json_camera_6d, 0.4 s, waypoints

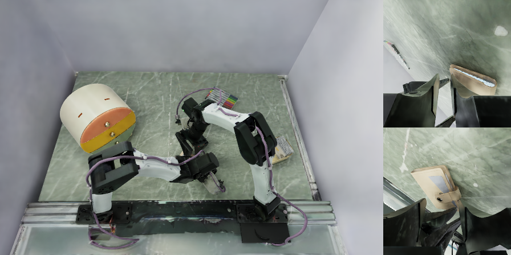R -2 116 994, -38 69 62, 72 -21 67, 56. L 44 143 986, 40 3 91, -58 78 23, 19. Camera 948, 4 -52 -85
{"right": {"position": [-0.002, 0.116, 0.994], "rotation": [-0.586, -0.698, 0.412, 0.716, -0.209, 0.666], "gripper": 0.056}, "left": {"position": [0.044, 0.143, 0.986], "rotation": [0.708, 0.623, -0.333, -0.579, 0.782, 0.232], "gripper": 0.019}}

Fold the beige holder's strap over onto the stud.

{"right": {"position": [-0.001, 0.116, 0.997], "rotation": [-0.594, -0.692, 0.410, 0.717, -0.225, 0.660], "gripper": 0.055}, "left": {"position": [0.038, 0.151, 0.992], "rotation": [0.707, 0.625, -0.331, -0.597, 0.779, 0.193], "gripper": 0.020}}
